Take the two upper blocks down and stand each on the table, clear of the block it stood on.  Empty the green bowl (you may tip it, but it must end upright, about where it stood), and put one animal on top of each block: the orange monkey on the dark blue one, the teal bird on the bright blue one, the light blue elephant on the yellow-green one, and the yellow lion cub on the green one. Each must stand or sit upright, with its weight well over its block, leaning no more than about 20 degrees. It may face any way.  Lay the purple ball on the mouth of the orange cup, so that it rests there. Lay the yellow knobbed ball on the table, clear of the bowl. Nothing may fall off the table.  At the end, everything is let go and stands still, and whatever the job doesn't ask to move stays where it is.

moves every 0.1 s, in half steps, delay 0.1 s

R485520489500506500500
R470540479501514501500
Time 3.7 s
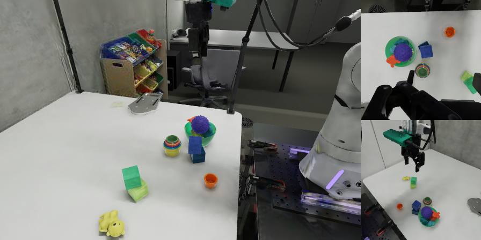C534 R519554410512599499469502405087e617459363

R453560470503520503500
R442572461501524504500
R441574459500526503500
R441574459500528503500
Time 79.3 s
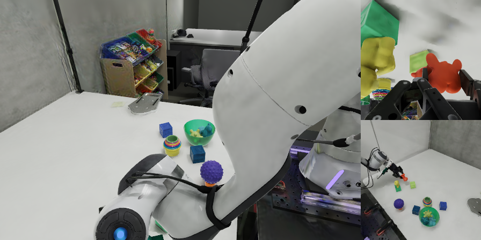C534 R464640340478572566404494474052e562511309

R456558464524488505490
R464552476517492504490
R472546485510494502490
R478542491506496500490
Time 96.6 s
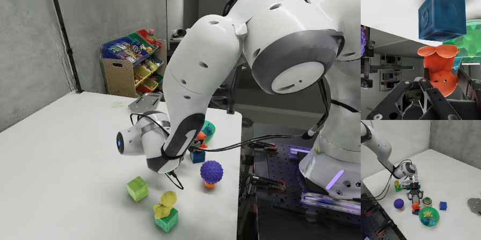C534 R521634417572539557439497579048e542517339

R488518505496494498490
R491516505496494498490
R494512505497496497490
R497506503
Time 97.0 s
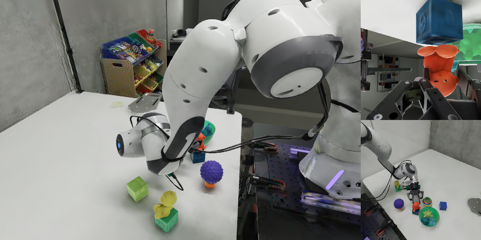C534 R520636417571540558437497578048e541519339

hold
hold
hold
hold
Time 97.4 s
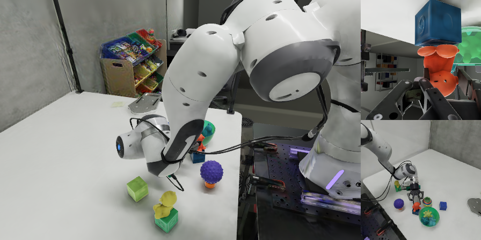C534 R520637417571539559437498577048e541520338

hold
R503498497
R503498497
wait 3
R504504496
R506512495
R504512496
R504512496
R503510497
R503508497
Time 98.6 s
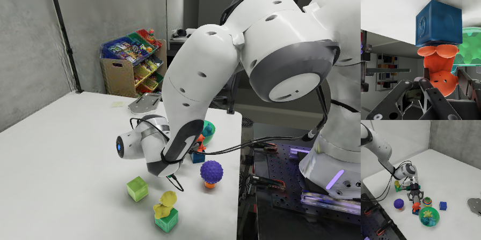C534 R520637417571539558437498578048e541520338

R501508499500500500540
R500506497500500500540
R499506499500500500540
R499504501500500500532
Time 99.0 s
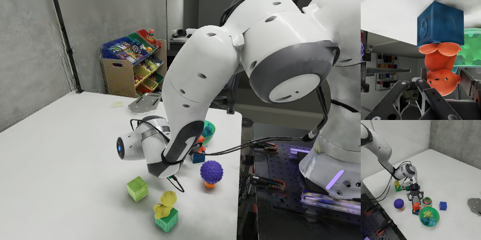C534 R520638417571539559437499577068e541520338

R499502501500500500524
R497502503500500500515
R488494492501500501507
R478486485
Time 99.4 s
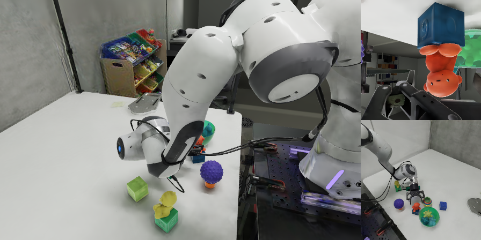C534 R520638417571540558437499578088e541520339

R470468479497504506500
R466452474493508510500e512466495
R482442489482516519500e519432512
R500432506473522524500
